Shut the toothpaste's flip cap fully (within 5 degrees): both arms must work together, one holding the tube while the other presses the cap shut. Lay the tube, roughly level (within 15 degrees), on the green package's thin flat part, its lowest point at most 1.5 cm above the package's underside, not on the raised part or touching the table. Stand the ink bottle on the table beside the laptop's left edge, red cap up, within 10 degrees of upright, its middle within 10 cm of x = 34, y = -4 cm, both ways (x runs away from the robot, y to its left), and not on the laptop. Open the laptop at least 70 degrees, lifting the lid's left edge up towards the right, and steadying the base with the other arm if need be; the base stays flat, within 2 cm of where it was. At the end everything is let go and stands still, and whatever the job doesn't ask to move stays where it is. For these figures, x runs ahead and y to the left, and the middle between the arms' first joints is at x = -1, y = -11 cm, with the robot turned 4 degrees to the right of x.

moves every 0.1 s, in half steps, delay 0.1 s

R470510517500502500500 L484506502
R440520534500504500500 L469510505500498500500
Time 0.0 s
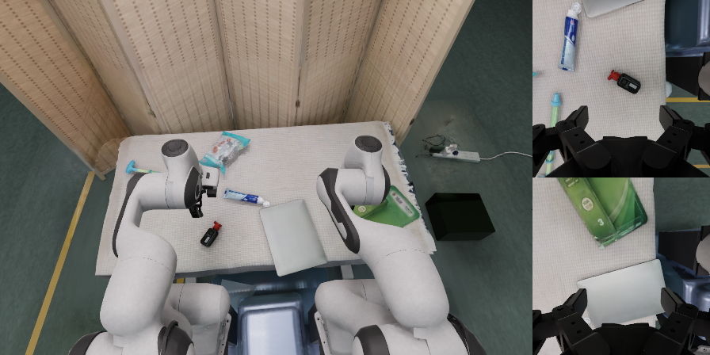C559 R561742369498600499500499400085e563656252 L438740368500600502499502400085e438657249

R400534557500508500500 L449518509500496500500
R371544572498510500500 L430526513500496502500
R349556584498512500500 L416534516498496502500
R339564591496514500500 L408538515498496502500
R330574598496516502500 L406542515496496502500
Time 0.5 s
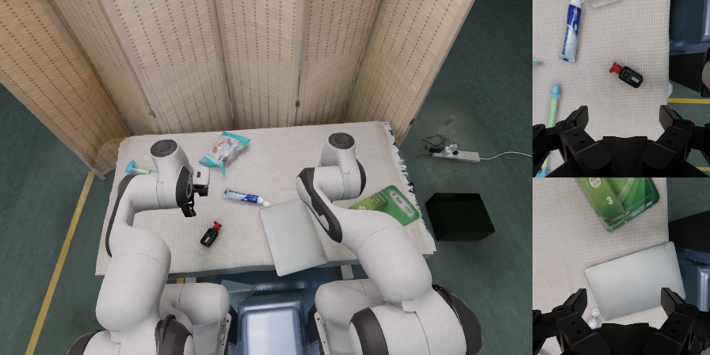C559 R544747378499600501495501400085e561653263 L430742370501600502504502400085e437656251

R324580602496518502500 L406540515498496504500
R317588603496518504500 L410538516
R315594603496518504500 L414536518498498504500
R320600599496516502500 L422532517
R326606596496516500500 L428528515496498502500
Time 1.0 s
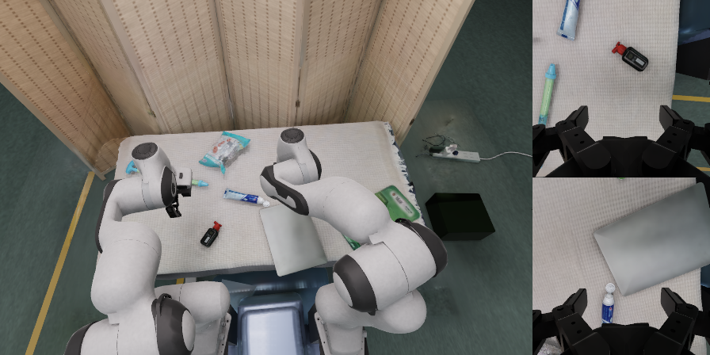C559 R512760393499600501486501401085e555650292 L415747372501600502508502400085e437653257

R337614589496516500500 L442520515
R344618582496516500500 L455516512
R361620569498516502500 L469512509
R374618558498514500500 L477508506
R399610545500512500500 L482506504
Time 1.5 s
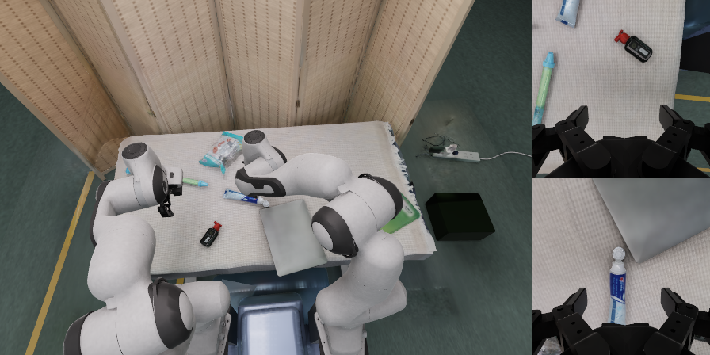C559 R484779405500600500478500402085e547658321 L408750373502600501510500401085e437652262

R418600536500510500500 L484506504
R443578529502508500500 L484506502
R462558522502508498500 L484506502
R478534518502506498500 L486506503
R489518515 L490504501
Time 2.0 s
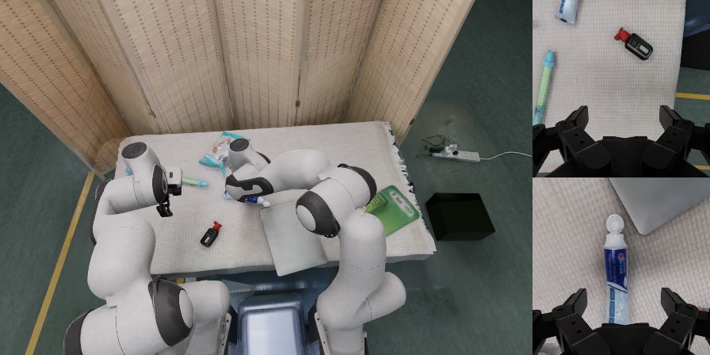C559 R472794409500600498473498404085e540668335 L407750374501600500509500400085e437651263

R493508513 L496502502
R497506512
R497506510
R497508506
R498508504
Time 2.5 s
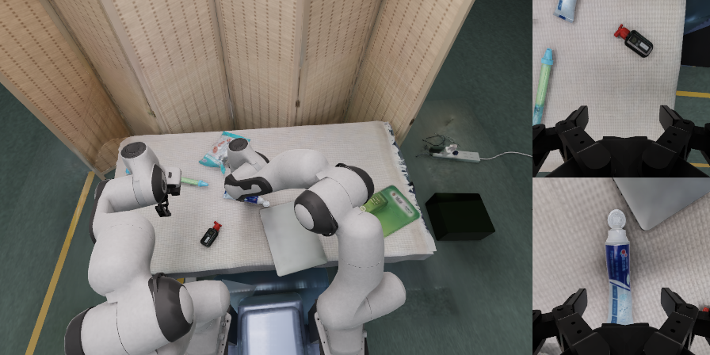C559 R471795410500600499472498404085e539670337 L406751374501600500508500400085e437651264

R498506504
R498504504
hold
hold
hold
